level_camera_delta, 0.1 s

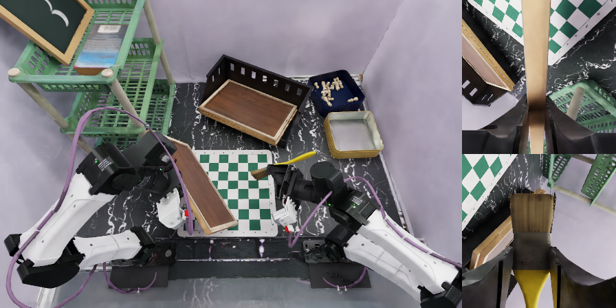R 113 749 371, -81 45 38, -48 -88 3, 37. L -152 670 320, 39 90 18, -79 43 -43, 14. Camera 948, -1 86 50, 100 2 0

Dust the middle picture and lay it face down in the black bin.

R462488491494489501463 L531509520487512491486
